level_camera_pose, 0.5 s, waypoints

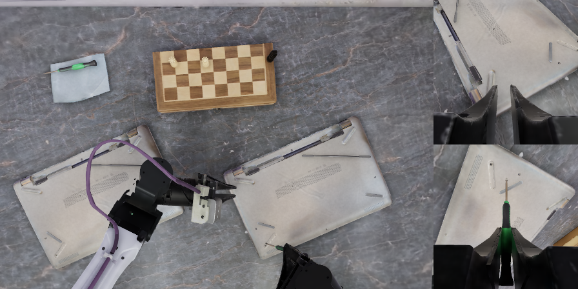R 152 620 -247, -35 93 6, -76 -32 57, 12. L 33 664 -127, 97 21 -10, -10 -2 -99, 14. Camera 739, 0 100 -3, 100 0 0
R538655188465593506424468557012 L508666218597521490490498401014

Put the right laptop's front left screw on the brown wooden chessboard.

R547659201417555507485466593000 L527668221579558479477496403014
